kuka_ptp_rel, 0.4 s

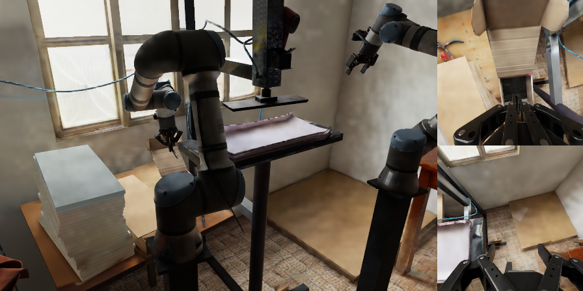R joints -72 -54 -113 -78 83 17, 374 -528 561, 44 1 -90, -1 -100 -1, 88. L joints -89 -112 -103 -56 86 0, 585 325 236, 1 -7 -100, 0 -100 7, 7. Camera -769 673 824, 85 -37 -38, -40 -92 0

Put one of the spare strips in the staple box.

L: PTP_REL {A1 -0.04, A2 0.01, A3 -0.05, A4 0.04, A5 0.00, A6 0.07}
L: GRIP(0.0)
